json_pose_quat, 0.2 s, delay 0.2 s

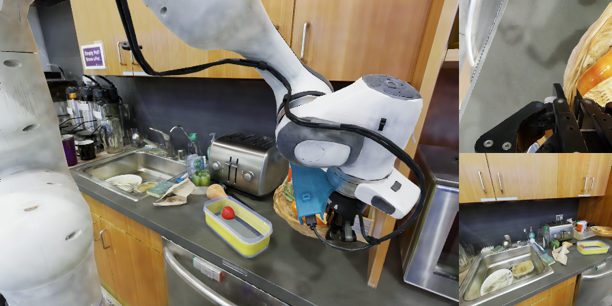R 390 -337 152, 34 12 -93, 84 42 36, 11. Camera -80 -370 483, 79 51 -33, 54 -84 1
{"arm": {"position": [0.390, -0.337, 0.152], "rotation": [0.112, 0.521, 0.834, 0.143], "gripper": 0.011}}

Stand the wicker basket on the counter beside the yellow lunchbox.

{"arm": {"position": [0.391, -0.364, 0.101], "rotation": [0.104, 0.537, 0.824, 0.147], "gripper": 0.000}}
